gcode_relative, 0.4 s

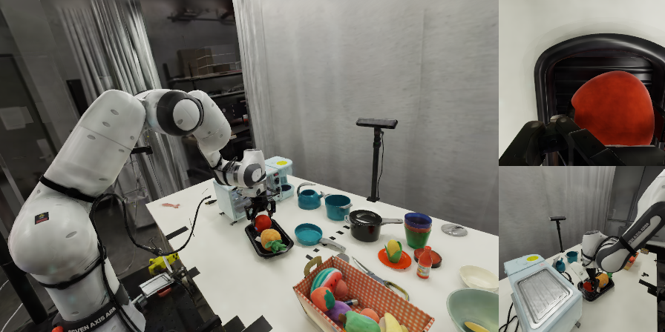R 600 172 57, -3 0 -100, 95 -30 -3, 70. Camera 121 -551 636, 51 80 -33, 80 -58 -16

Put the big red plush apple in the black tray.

G91 G1 X-4.6 Y-1.2 Z-3.4 A0.0 B0.0 C0.0 S36.1
